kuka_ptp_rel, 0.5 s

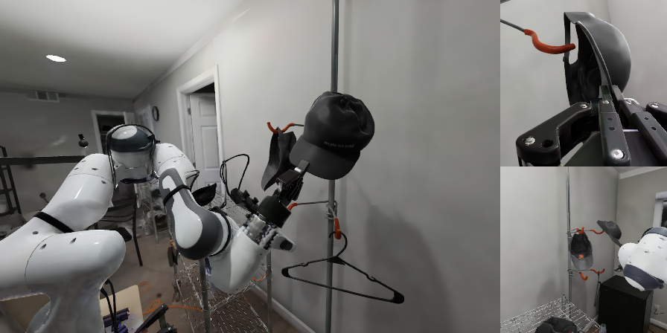R joints 65 51 -87 -151 -146 78 -7, 514 -240 369, 64 -16 75, -75 -36 56, 7. Camera 135 -519 444, 59 79 -15, 80 -60 -4

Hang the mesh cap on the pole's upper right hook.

PTP_REL {A1 -1.06, A2 2.08, A3 2.01, A4 5.51, A5 0.70, A6 4.78, A7 -0.48}
GRIP(0.3)
